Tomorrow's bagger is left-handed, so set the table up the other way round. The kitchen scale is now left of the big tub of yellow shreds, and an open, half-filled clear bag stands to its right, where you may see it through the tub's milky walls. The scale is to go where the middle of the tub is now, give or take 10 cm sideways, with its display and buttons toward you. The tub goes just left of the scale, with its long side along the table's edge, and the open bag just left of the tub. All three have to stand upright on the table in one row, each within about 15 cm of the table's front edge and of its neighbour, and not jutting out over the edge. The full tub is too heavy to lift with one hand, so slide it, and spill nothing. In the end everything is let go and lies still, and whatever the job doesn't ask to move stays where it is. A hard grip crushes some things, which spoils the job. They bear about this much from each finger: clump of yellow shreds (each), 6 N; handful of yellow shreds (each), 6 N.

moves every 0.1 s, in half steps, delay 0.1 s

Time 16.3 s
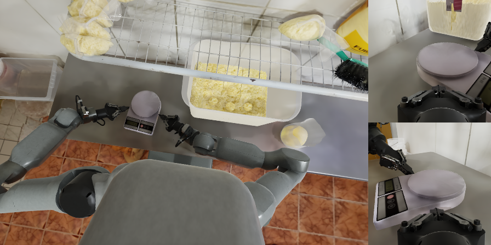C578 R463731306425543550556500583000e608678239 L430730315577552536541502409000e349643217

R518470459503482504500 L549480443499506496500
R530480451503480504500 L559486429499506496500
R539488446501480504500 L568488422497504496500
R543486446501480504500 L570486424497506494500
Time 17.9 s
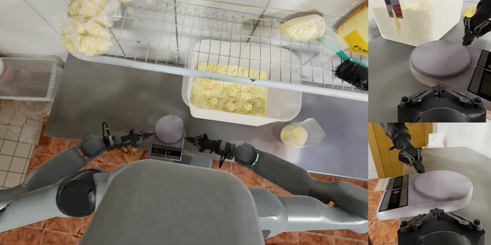C578 R500730272415546526529500596000e627640209 L466730278581552527531502405000e352646205

R550488465498506500500 L579480459499514492500
R550490471498508500500 L582478462499516492500e502540532
R555490472498510500500 L586480468499516494500
R551490477500510498500 L583478474501514492500
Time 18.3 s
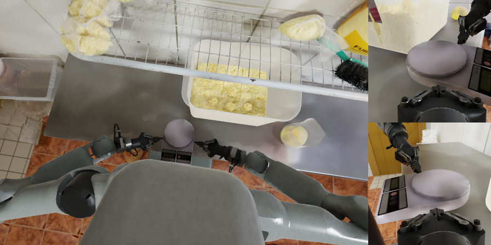C578 R513730268418548531536500593000e627629200 L479730272583552520522501403000e352653212

R554492480500510498500 L584476476501514492500
R556488482498510500500 L586480478499516492500
R554492482498510500500 L584474480501514492500
R552492481498510500500 L582476482501514492500
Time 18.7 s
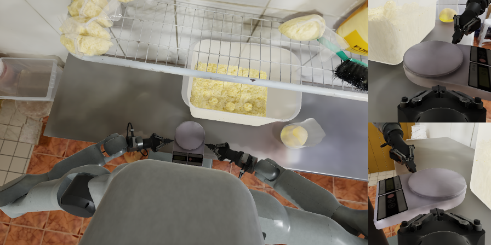C578 R527730266423551538544500590000e625619193 L492730270585551513514501401000e358669214

R556492482498512500500 L586478480499514492500
R550492485498510500500 L582478482499512492500e554582511
R550494485498510498500 L581482485499514492500
R553492487498512500500e483474468 L583484488499514492500
